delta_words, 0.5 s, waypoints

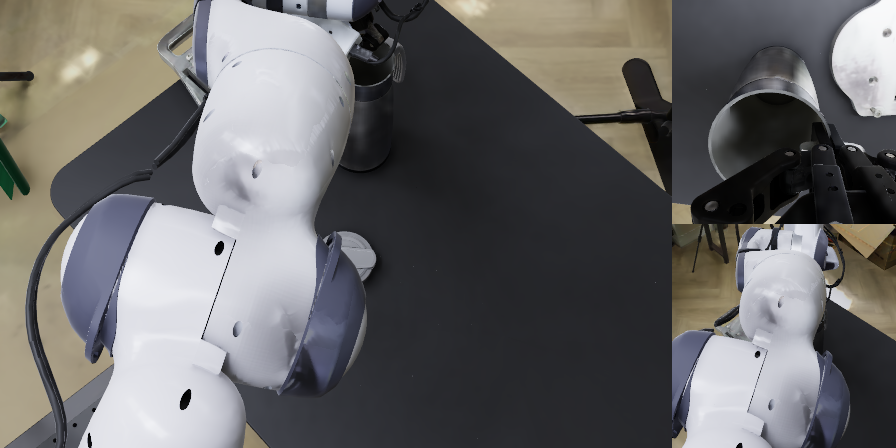R 8 947 647, 0 100 0, -79 0 62, 4. Camera 1169, 0 92 39, 100 0 0

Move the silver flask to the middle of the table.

R right 28 up 32 near 50 close 4
